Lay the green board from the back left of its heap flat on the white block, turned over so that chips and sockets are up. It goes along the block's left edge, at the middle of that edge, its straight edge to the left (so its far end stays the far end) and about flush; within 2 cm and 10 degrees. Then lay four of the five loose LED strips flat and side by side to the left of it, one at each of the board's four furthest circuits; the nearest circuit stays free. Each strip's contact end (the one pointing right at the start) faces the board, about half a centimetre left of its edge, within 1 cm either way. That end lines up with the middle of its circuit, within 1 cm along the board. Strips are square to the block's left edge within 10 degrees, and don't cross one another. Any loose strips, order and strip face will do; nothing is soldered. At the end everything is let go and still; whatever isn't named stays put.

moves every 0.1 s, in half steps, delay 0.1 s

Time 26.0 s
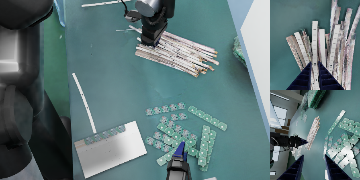C564 R529740324531534589522588459045e447706270 L512778432502600503557496582016e450698458

L496516501
L496510501
L497506502
L497504500
L497504500500500500484
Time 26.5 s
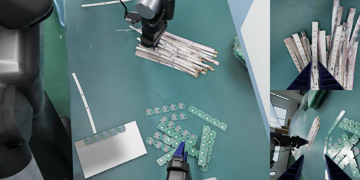C564 R529740324531534589522588459045e447706270 L512780432502600503557496582016e450698457

L496504501500500500484
L498504504502500499493
L498504504500500500493
L498504504500500500493
L498498504
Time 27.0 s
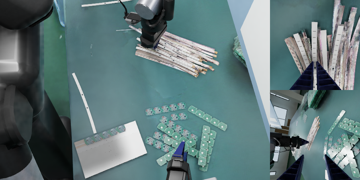C564 R529740324531534589522588459045e447706270 L512780431503600503557496582008e449698457

L498490504
L498484504
L498482501
L498490501
L501496502
hold
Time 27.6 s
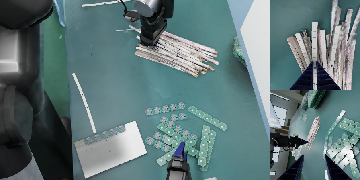C564 R529740324531534589522588459045e447706270 L512777432503600503557496582008e449698459

hold
L488494494500504500493
L476490487500508503493
L447492467498518504493
L422494453498526504493
L399500437496534505493
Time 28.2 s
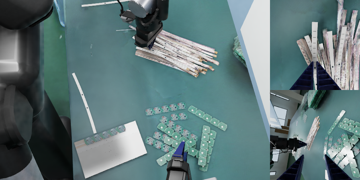C564 R529740324531534589522588459045e447706270 L507775429502600503562497578008e447698460

L391504430496536505493
L387506428496538505493
L387506428496538505493
L387506428497538507493
L386506426497538507493
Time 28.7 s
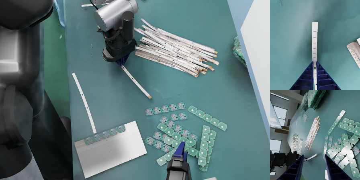C564 R529740324531534589522588459045e447706270 L478776410498600500585502552008e437702462

L393506429496536505493
L399508434496530505493
L418514448497520502493
L434520459497510502493
L457518474
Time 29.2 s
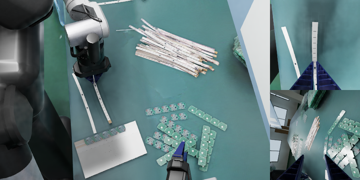C564 R529740324531534589522588459045e447706270 L455778395495600499595505530008e433707458

L473512483e508502494
L487506492e513496501
L496502501
hold
hold
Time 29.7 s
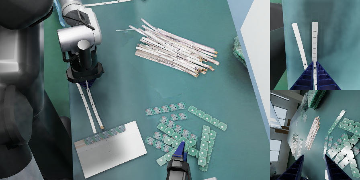C564 R529740324531534589522588459045e447706270 L451780391494600498596506529008e433708457

L498502501
L498504501
L500508500
L500512500
L500510500e516494501
L499506498e518492502
L501502502502500499514
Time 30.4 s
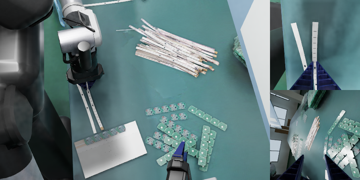C564 R529740324531534589522588459045e447706270 L451782391494600498596506529008e433708457

L500500500501500502508
L500500500500500500505
hold
hold
hold
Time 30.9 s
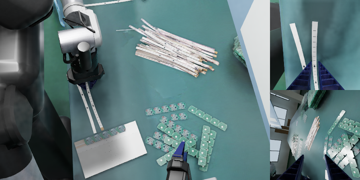C564 R529740324531534589522588459045e447706270 L451782391494600498596506529016e435707457

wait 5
L501490502
L503478500
L530468515502492499514
L557464528502484496514
L594474549504474495509
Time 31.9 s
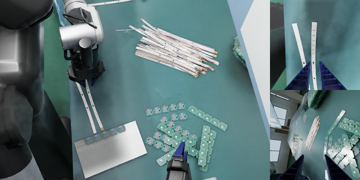C564 R529740324531534589522588459045e447706270 L453778393494600498594507533025e436705458

L615486561504468495500e529464524
L632492571504464492500
L630494572505464494500
L630494572505464494500
L632492571505462494500
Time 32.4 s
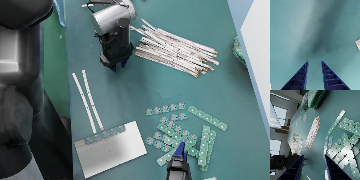C564 R529740324531534589522588459045e447706270 L482775408498600500581502558030e443698462

L630492572504462495500
L629492568503464493500
L622492565504466495500e544494466
L615492561504466495500e549494455
L584494546502474496500
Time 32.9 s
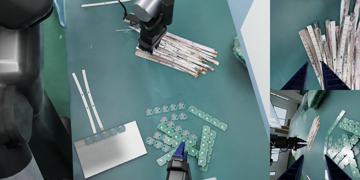C564 R529740324531534589522588459045e447706270 L513774426502600504559496581030e453695458

L559496531500484497500
L529498514500492500500
L511496502
L502498496
L502498496
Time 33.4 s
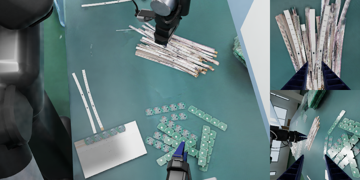C564 R529740324531534589522588459045e447706270 L523773432502600506550494587030e459693453

L503498498
L503498498
hold
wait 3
L499508498500500500484
L499516498500500500484
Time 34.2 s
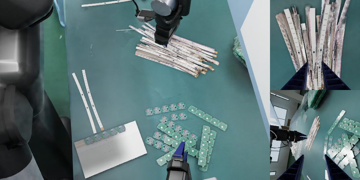C564 R529740324531534589522588459045e447706270 L523773432502600505550494587030e459693453

L497526500502502499491
L497534502
L496530501
L495524503
L495516503
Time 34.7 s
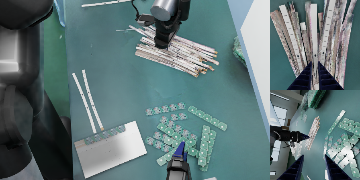C564 R529740324531534589522588459045e447706270 L524778431503600505550494586015e459695451

L495512503
L497506502
L497504502
L497504502500500500486
L497504502500500500485
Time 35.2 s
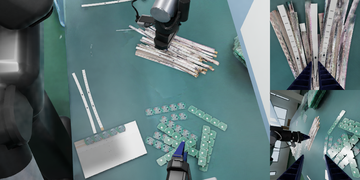C564 R529740324531534589522588459045e447706270 L524780431503600505550494586012e459695450

L498504504501500502493
L498504504501500502493
L498504504500500500493
L498496504
L498490504
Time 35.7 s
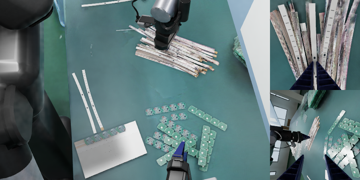C564 R529740324531534589522588459045e447706270 L524780430503600505551494586008e459695450

L498484504
L500482503
L500488503
L501494502
hold
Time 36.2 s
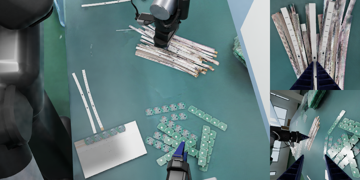C564 R529740324531534589522588459045e447706270 L523777431503600505551494586008e458695452

hold
L488494494500502500493
L478490486500508500493
L446492465500520503493
L420494449500528503493
L400500432498536504493
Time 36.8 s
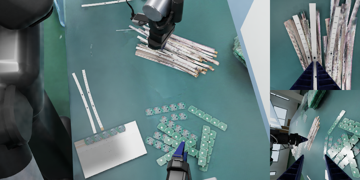C564 R529740324531534589522588459045e447706270 L516775426503600504559495581008e455696454

L390504429497540502493
L388504425497540502493
L384506428500540503493e458528503
L387504424498540504493e464530494
L383506419496540505493
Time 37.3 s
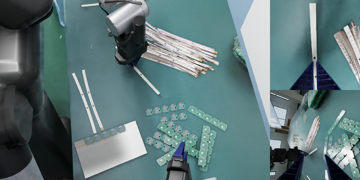C564 R529740324531534589522588459045e447706270 L489776408502600502582497557008e445701458

L392508427497536502493
L396510429497534502493
L416514444498522501493
L434518456498512501493
L457516474
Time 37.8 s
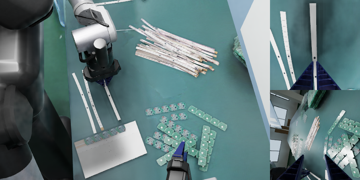C564 R529740324531534589522588459045e447706270 L467778392501600500594499534008e439707454

L471512484e507500495
L487506492e513494501
L497502500
hold
hold
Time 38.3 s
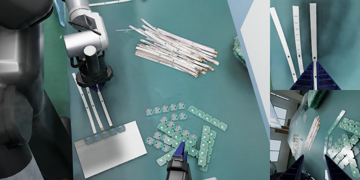C564 R529740324531534589522588459045e447706270 L460781388500600500595500532008e439708453

hold
L498502501
L498504501
L500508500
L500512500
L500510500e514492502
L499506498501502502493e517490503
L501502502500502500514
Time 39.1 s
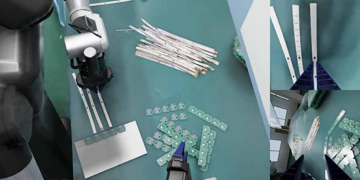C564 R529740324531534589522588459045e447706270 L460783388500600500595500532008e440708453

L500500500500502500508
L498500501500502500505
hold
hold
hold
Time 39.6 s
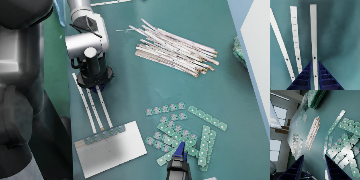C564 R529740324531534589522588459045e447706270 L461783388500600500595500531016e441707453

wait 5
L500490500
L500480500
L520468515500488500515
L539464531500480500514
L569472556500466497508
L587484573500454497500e506464540
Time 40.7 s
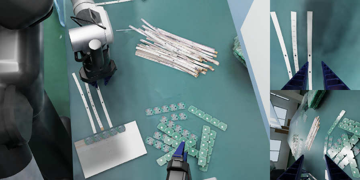C564 R529740324531534589522588459045e447706270 L465777393499600500592501540029e442704456

L596492586502448499500e502466538
L600492588502448499500
L600492588500448497500
L598494590502448499500
L595494585500450500500
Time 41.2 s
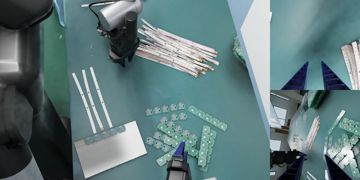C564 R529740324531534589522588459045e447706270 L485775412500600500569500572030e442698464

L592492581499450498500
L569494562502462499500
L546494541502476499500e512502489
L522496514500488500500e506506491
L508500504
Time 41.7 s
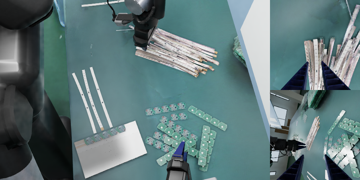C564 R529740324531534589522588459045e447706270 L505774429500600501539499592030e446695463

hold
hold
hold
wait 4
L494502502500500500486
L488506504500498500486
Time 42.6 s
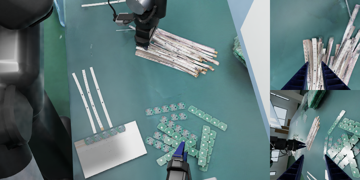C564 R529740324531534589522588459045e447706270 L505774429500600501538500592030e447695463

L472516513500496500491
L461522518500496500500
L461522518498496501500
L468520513498496501500
L480518510
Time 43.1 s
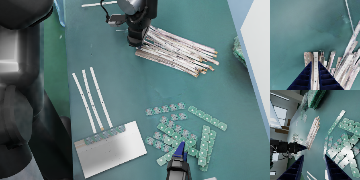C564 R529740324531534589522588459045e447706270 L498778432500600500535500594015e441696466

L489516505
L495512503
L495510503
L497504500
L497502500
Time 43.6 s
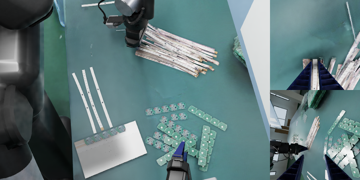C564 R529740324531534589522588459045e447706270 L496781433500600500534500594015e439697466

L497502500500500500485
L497502500500500500485
L496502498500500500493
L496502498500500500493
L496502498498500501493
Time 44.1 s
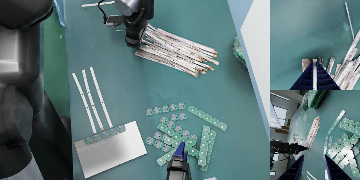C564 R529740324531534589522588459045e447706270 L497781433500600500534500594008e438697466

L496496498
L496488498
L500482503
L505480507
L506486505
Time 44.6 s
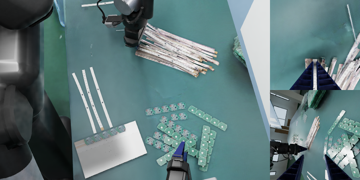C564 R529740324531534589522588459045e447706270 L495779432499600499535501594008e438697467

L506492505
L505496507
L505496507
L505496507
L503496505
L502498503
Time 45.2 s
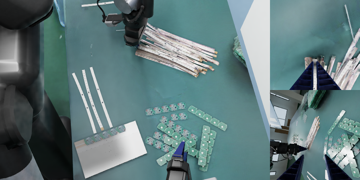C564 R529740324531534589522588459045e447706270 L496778432499600499534501594008e438696468

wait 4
L489496495502506499493
L476492487502512499493
L446492472501530502493
L424494463500546503493
L410500456498562501493
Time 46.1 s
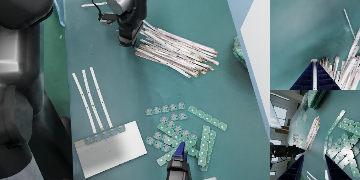C564 R529740324531534589522588459045e447706270 L489776429500600500548499588008e435695469

L406504454498570501493
L406510454500568503493e465508506
L411512455498562501493e467514499
L421516458498540501493
L433520464500522503493
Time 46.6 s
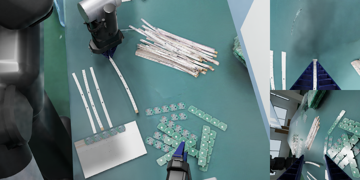C564 R529740324531534589522588459045e447706270 L468777419501600500587499549008e427695472

L453518475500508503493
L467514482
L483508490
L490504493
L497500495
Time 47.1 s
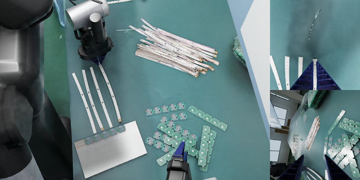C564 R529740324531534589522588459045e447706270 L460780416500600501590500543008e424697471

L497500495
L497502495
L497502495
L496500498
L497500500
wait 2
L500502500
L502504499500502500493
L502508499
L502510496500504500493
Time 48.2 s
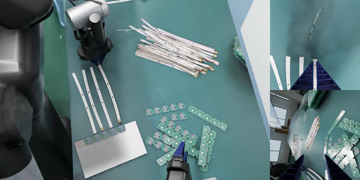C564 R529740324531534589522588459045e447706270 L460781415500600500590500543008e424698471

L503508498
L504506499
L504502499499500498514
L504500499499500498508
L503500500500500500505
